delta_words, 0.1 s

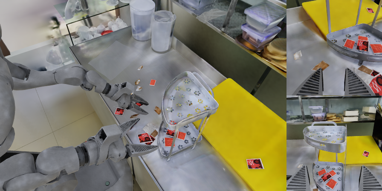R 12 665 359, 78 38 50, 53 3 -85, 119. L 13 893 636, 77 64 -2, -4 2 -100, 52. Camera 983, 0 78 63, 100 0 0

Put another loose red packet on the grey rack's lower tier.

L left 28 down 24 away 28 tipnear 1 ccw 17 open 1
